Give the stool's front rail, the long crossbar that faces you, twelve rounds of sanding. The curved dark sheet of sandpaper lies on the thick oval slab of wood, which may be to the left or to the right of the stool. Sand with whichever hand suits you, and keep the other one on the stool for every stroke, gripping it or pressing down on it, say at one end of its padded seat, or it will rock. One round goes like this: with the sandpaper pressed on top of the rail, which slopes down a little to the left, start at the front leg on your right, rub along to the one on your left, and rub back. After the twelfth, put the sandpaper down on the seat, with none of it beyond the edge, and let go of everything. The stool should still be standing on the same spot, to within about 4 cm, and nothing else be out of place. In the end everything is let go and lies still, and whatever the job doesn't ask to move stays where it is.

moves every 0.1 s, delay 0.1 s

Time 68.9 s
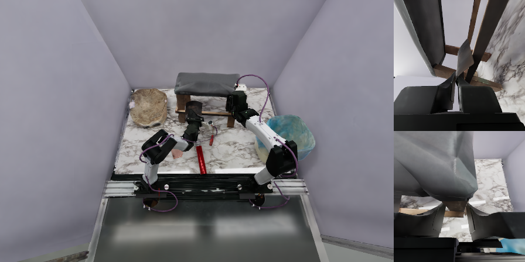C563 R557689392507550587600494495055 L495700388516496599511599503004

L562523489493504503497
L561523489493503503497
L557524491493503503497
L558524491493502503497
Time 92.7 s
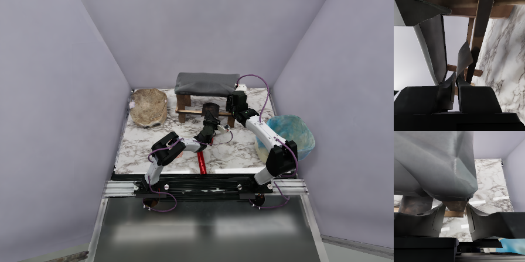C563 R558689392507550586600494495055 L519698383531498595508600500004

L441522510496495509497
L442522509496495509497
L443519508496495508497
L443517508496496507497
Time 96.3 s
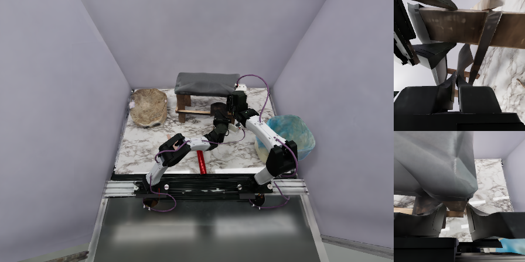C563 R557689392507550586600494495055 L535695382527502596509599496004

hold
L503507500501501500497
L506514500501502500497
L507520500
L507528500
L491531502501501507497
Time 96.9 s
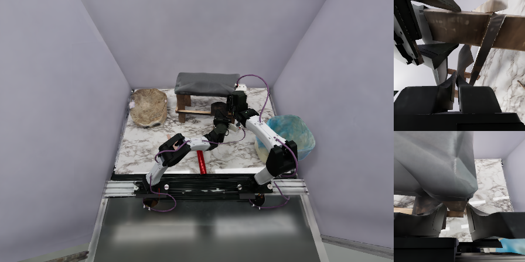C563 R557689392507550586600494495055 L535694382528500596512599497004

L476533503500501514497
L470529504500501516497
L462518507501500512497
L454520508499498511497
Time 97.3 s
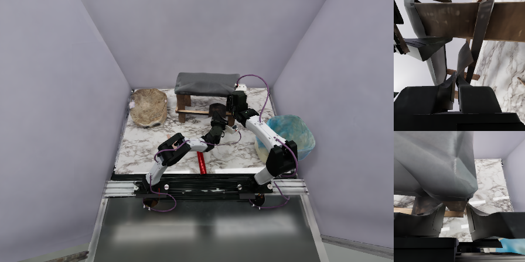C563 R557689392507550586600494495055 L531698382532499595508600498004

L454520508498497510497
L451521508498496509497
L450522508498496509497
L453522506498497508497
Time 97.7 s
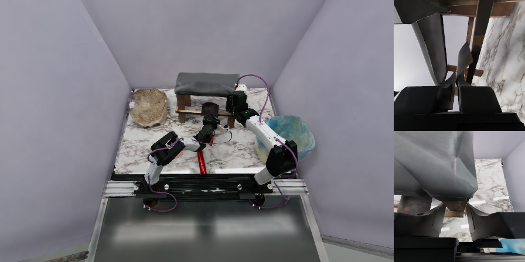C563 R557689392507550586600494495055 L519698384532498595507600499004

L451522507497497508497
L450522507497497508497
L454522507497497508497
L452520507496497507497
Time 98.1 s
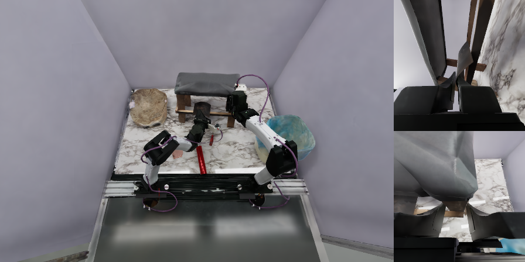C563 R557689392507550586600494495055 L505699386532498595507600500004

L452517506496497506497
L454516505496498506497
L482519502496498503497
L513523499496499500497
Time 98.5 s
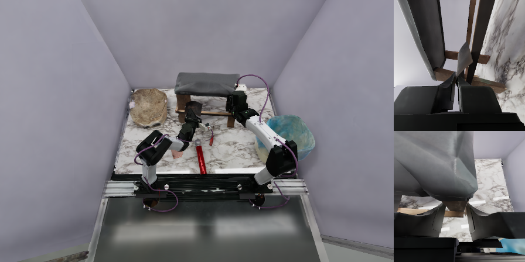C563 R557689392507550586600494495055 L493699387531499595506600500004

L525527499496496497497
L536526498496495498497
L547524496496497500497
L553523493495500502497
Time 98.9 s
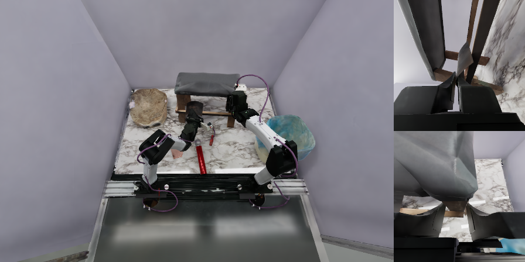C563 R557689392507550586600494495055 L496700388528496596509600501004

L557523491495501503497
L554524492494500504497
L550524494495499504497
L550524494495498505497
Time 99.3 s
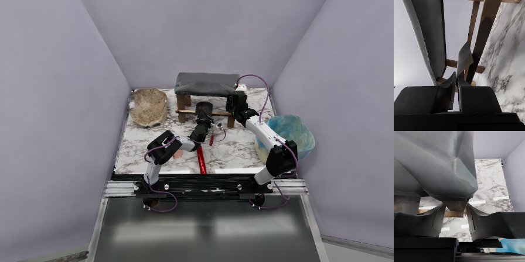C563 R557689392507550586600494495055 L512699386530496595511599501004

L550524494495498505497
L550524493495498505497
L550521492495499505497
L549518492495498504497
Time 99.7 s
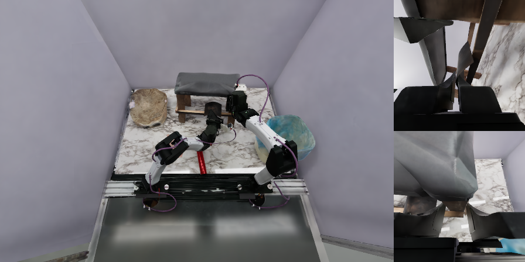C563 R557689392507550586600494495055 L525698385530496595511599501004

L548516492496498504497
L518518496496497508497
L488521500497497513497
L477522502498501515497
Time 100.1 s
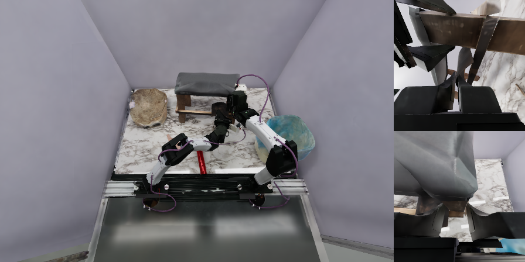C563 R558689392507550587600494495055 L536697383527497596511599499004

L465520502498501514497
L455519505498499511497
L451520507498498510497
L449521508498497508497
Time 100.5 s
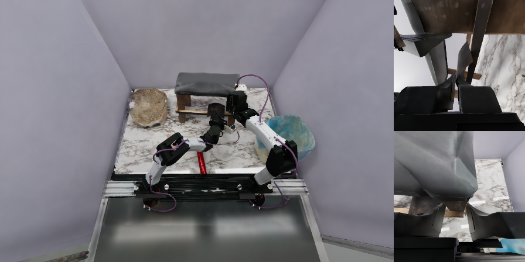C563 R558689392507550587600494495055 L530698382532499595507600499004

L448521508498497508497
L449522508498497508497
L448522508498497508497
L448522508497497507497
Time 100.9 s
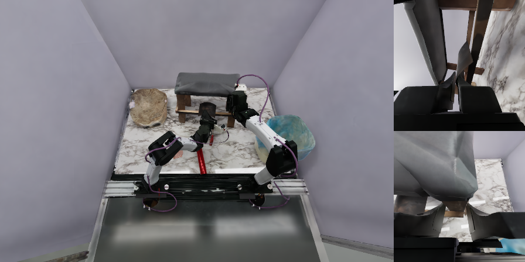C563 R558689392507550587600494495055 L514699385532498595506600500004

L449522507497497507497
L448520507497497507497
L449517507497498506497
L450515506497498506497
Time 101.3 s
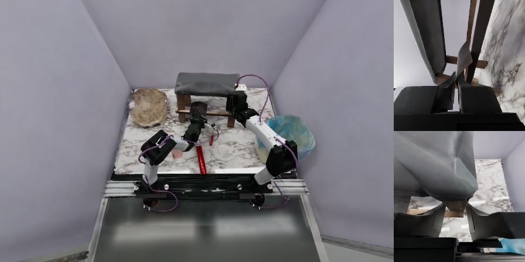C563 R558689392507550587600494495055 L500699387531498595506600500004

L479519502496498503497
L510522498496499500497
L524526498496496498497
L536525498496495498497
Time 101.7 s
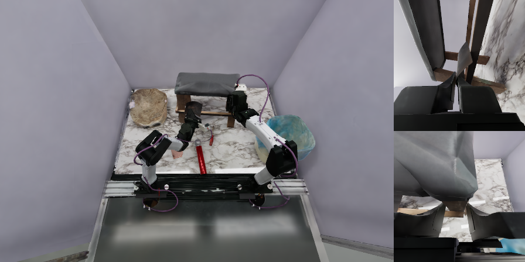C563 R558689392507550587600494495055 L493700387532498595507600499004

L548524496496497500497
L556523492495500501497
L557524491495501503497
L554524492494500504497
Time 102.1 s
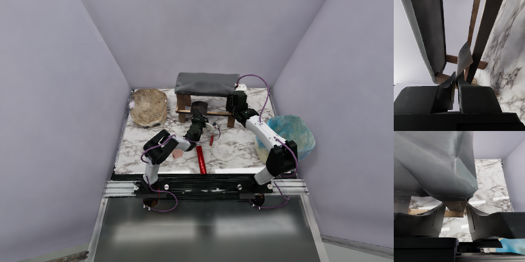C563 R558689392507550587600494495055 L502699387528496596510599501004

L550525494495499504497
L550524494495499505497
L551524493495499505497
L550524493495499505497
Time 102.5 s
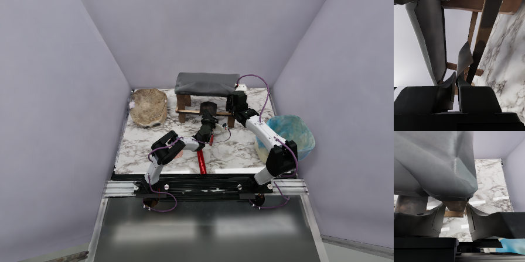C563 R558689392507550587600494495055 L519698385529496596511599501004

L551521492495499505497
L548519492495498504497
L543517493495498504497
L533518494496497504497
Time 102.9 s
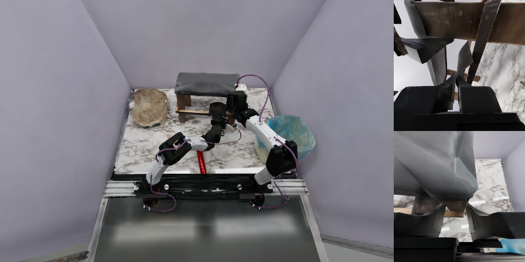C563 R558689392507550587600494495055 L534697384531497595512599500004

L506507498496497504497
L491494500497500502497
L491495499497502502497
L493493498498502501497
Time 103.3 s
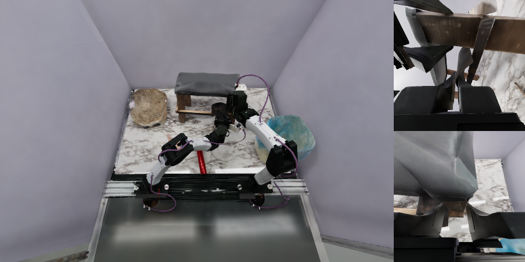C563 R558689392507550587600494495055 L536697383528500596509600497004

L497494500
L500503500
L502508499
L502508499
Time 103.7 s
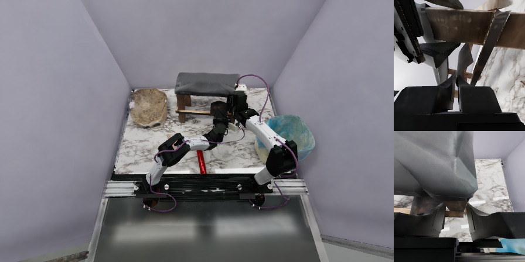C563 R558689392507550587600494495055 L535693383528499596511599497004

L501507499
L501507499
L501506499
L501504500
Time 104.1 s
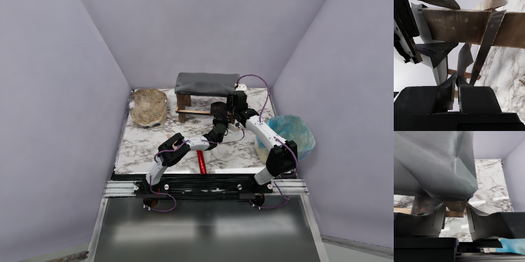C563 R558689392507550587600494495055 L535694383529501596510599497004

L501503500
L501503500
L501503500
L504509500500500501497
L507515500500500502497
L507522500
L506527501
L490520502502499506497
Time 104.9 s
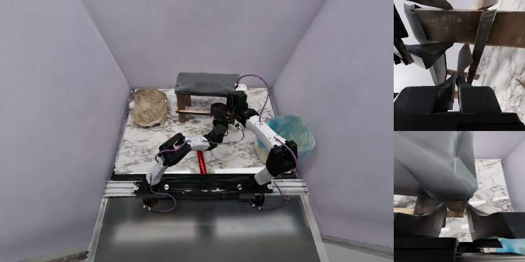C563 R558689392507550587600494495055 L535697383529501596509600496004

L475516504502499511497
L470517504501499513497
L459518506499498513497
L448519509497495512497
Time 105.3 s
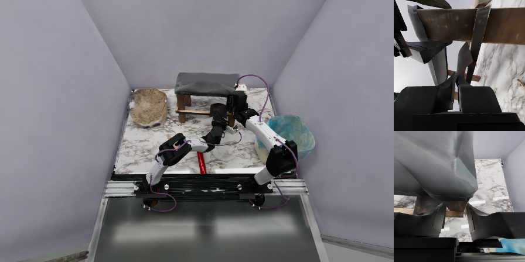C563 R558689392507550586600494495055 L533698382533497594508600500004

L445519511497494511497
L441520512497493510497
L440520513496493510497
L442520511496493510497
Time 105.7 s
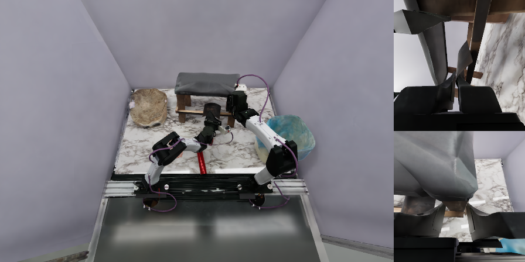C563 R558689392507550586600494495055 L523698383535497594507600501004

L439521512496492510497
L439521512496493510497
L443521511496493509497
L441519510495493509497
